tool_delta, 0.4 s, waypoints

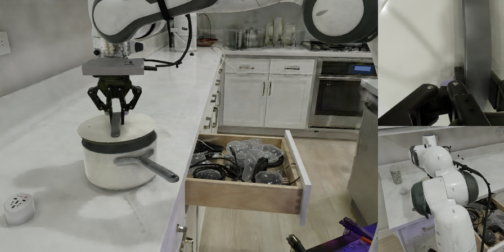R -191 289 779, -2 100 3, -99 -2 -14, 21. Camera 449, 0 37 93, 100 0 0

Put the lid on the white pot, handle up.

R502498525500501500479
